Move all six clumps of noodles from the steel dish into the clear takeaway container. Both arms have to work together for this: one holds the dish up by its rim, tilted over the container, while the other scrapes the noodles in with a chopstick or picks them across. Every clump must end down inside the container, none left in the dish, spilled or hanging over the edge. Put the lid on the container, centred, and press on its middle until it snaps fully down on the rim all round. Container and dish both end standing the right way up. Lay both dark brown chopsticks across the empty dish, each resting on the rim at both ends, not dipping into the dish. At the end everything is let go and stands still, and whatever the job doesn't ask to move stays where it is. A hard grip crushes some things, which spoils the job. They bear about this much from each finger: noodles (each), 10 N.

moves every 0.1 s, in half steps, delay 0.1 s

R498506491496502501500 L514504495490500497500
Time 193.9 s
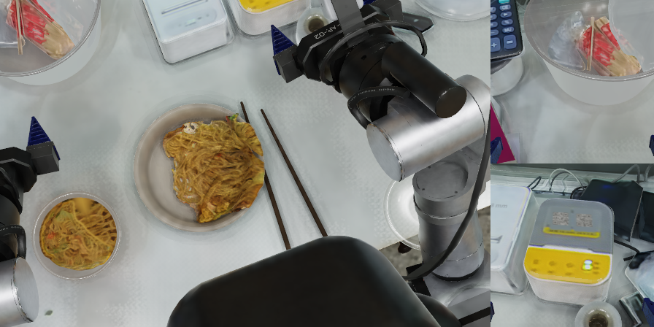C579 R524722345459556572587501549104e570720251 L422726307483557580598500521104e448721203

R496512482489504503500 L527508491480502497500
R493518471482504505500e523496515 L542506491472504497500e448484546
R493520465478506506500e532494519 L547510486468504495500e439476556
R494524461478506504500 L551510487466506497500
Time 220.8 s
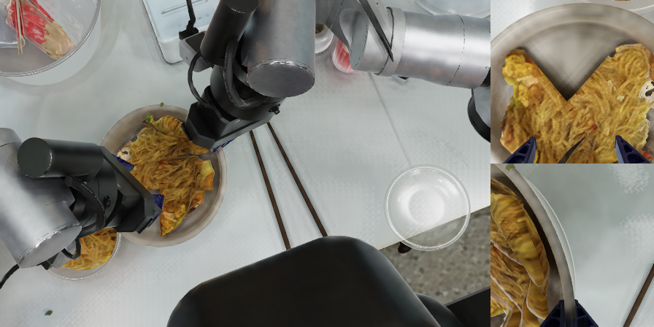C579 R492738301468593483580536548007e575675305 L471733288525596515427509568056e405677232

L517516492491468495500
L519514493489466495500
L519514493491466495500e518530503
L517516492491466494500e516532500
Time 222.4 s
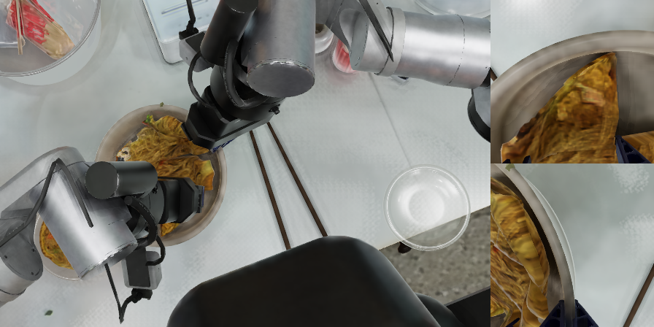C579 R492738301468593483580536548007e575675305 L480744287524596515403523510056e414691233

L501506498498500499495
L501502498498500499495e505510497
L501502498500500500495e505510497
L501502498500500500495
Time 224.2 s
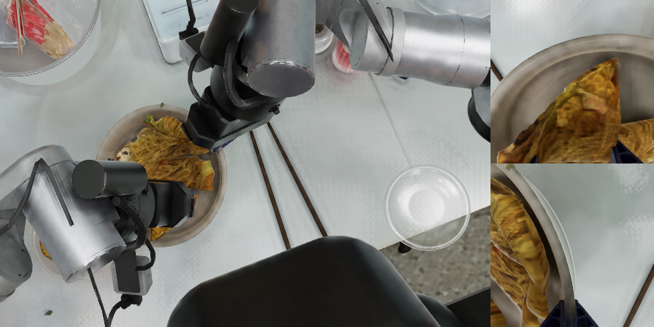C579 R492738301468593483580536548007e575675305 L477737285524596512403523511048e412689233

L436498485498520516500
L450506486497516512500
L452508487495516511500e472456490
L438512483494520515500e468450487
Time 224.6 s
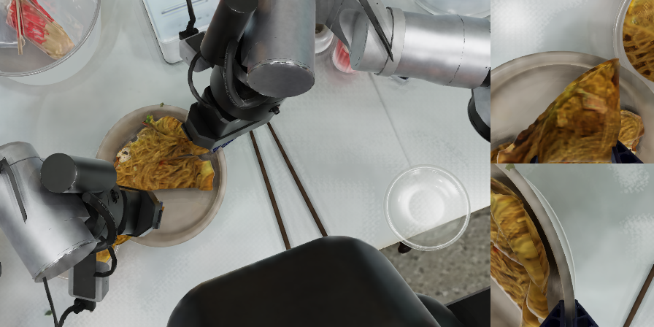C579 R492738301468593483580536548007e575675305 L466736282517598508404515523048e408683231

L447510490496516514500
L459510489497514510500
L458508488497514510500
L460508487495512509500e484468491
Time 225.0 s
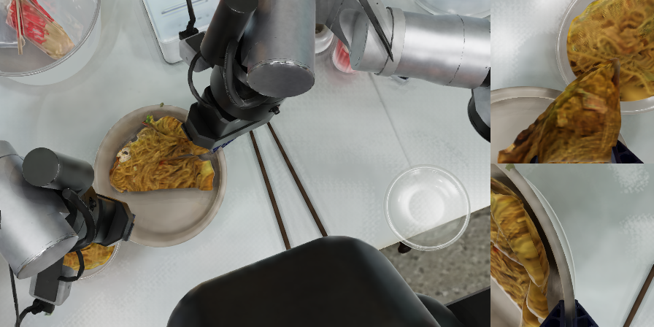C579 R492738301468593483580536548007e575675305 L456738279509600504407507535048e403677229

L470508490496510507500e486466496
L478504496498506506500
L485504496499506504500
L485502496499506504500
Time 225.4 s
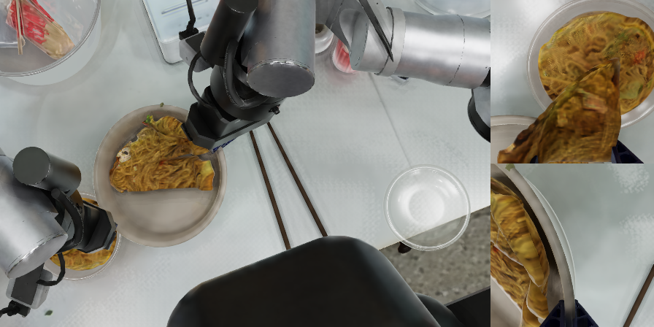C579 R492738301468593483580536548007e575675305 L450740277504600501409503541048e401672227

L482502497499504504500
L484502498499504504500e494480498
L486504496e494478498
L488502499499504504500
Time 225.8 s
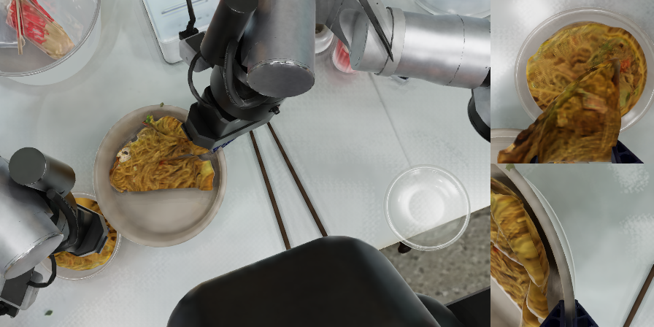C579 R492738301468593483580536548007e575675305 L447740276502600500410501543048e400670227

L488502497499506504500
L492500498
L494500500
hold
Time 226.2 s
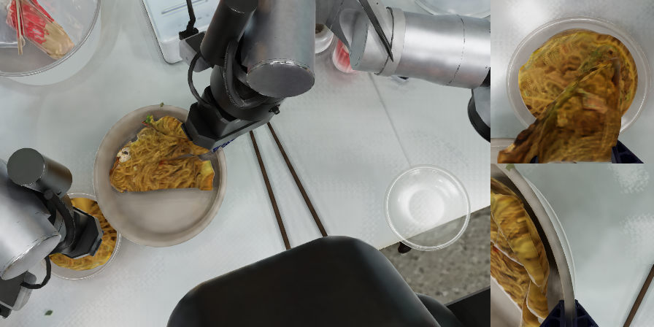C579 R492738301468593483580536548007e575675305 L446740276500600500411500546048e400669226

hold
hold
L499522502
L501544502
L505564497
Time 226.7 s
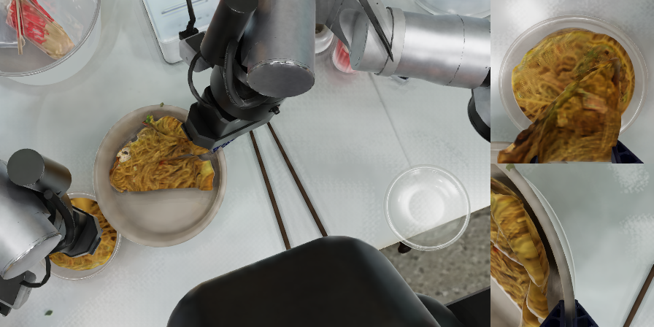C579 R492738301468593483580536548007e575675305 L445743276500600501411499546048e400670226

L502570499
L501568496
L501562496
L503548497
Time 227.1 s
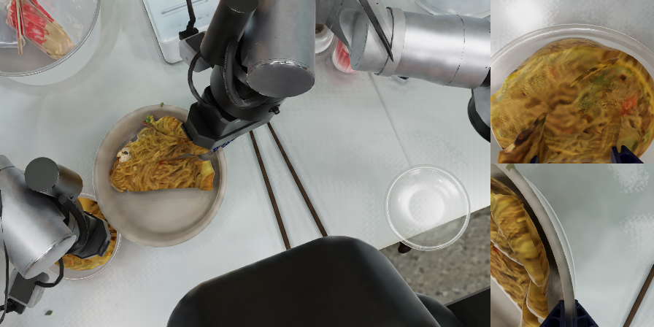C579 R492738301468593483580536548007e575675305 L445757277500600501411500546048e402676225

L503534497
L502516501500500500506
L502506499500500500506
hold
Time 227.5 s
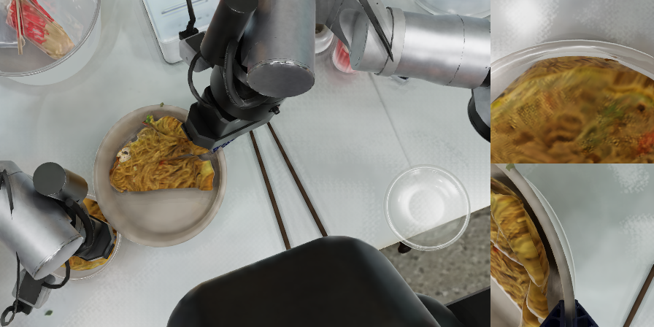C579 R492738301468593483580536548007e575675305 L445762276500600500411500546051e403679225

hold
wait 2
L502472501
L502446501
L498412508502502501495e491472504
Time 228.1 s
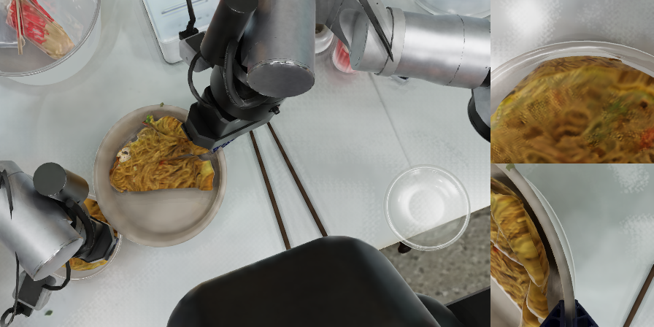C579 R492738301468593483580536548007e575675305 L446759275500600499411500546053e402678225

L500392506502502501495e490464506
L515408514507516498495
L530436521509530496495
L536464520509536496495
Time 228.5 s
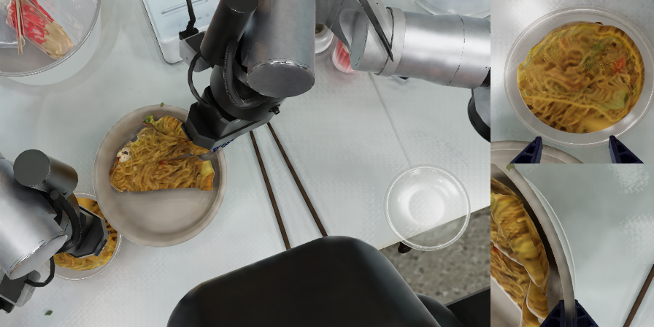C579 R492738301468593483580536548007e575675305 L448741277501600502415500553047e401672227

L540480521510536494495
L540488519510536494495
L540490519510536494495
L540490519510536494495
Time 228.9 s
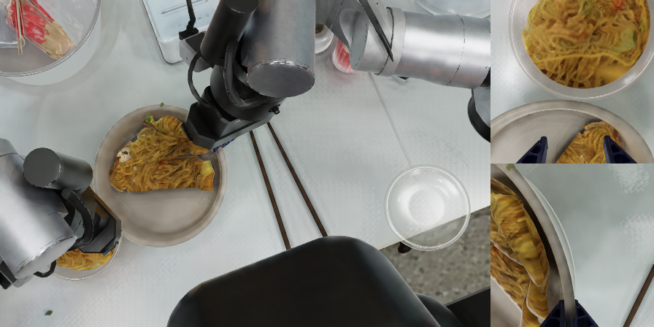C579 R492738301468593483580536548007e575675305 L457737281507599508433499574040e402671230

L538490519510536494500
L538490519510536494500
L538492519508534494500
L540492519508534494500
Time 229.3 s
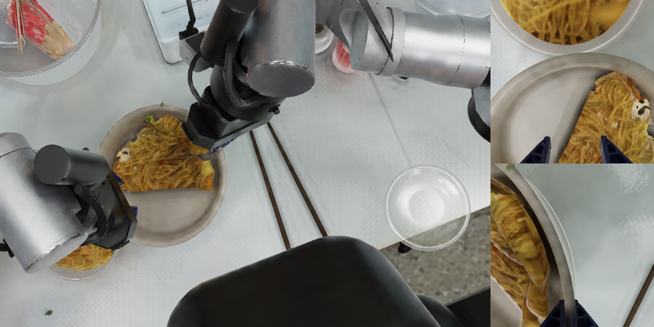C579 R492738301468593483580536548007e575675305 L465735285513598512455495589037e404672233

L536492518509534496500
L522494510505520497500
L518494509503516497500
L520494510505520497500
